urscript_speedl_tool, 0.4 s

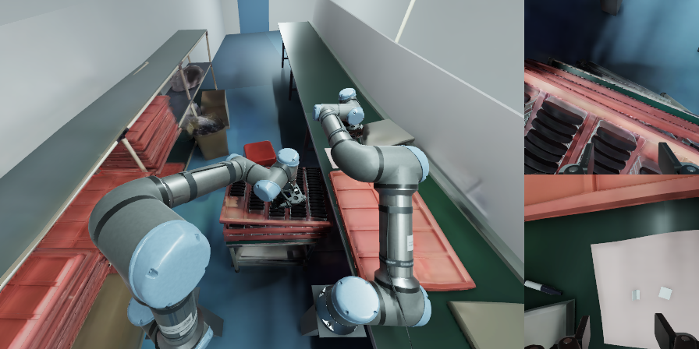R 500 759 917, 34 94 -1, -94 34 4, 60. L 75 774 488, 0 100 0, -92 0 -40, 59. Camera 902, -2 75 66, 100 3 0

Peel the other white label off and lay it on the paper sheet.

halt
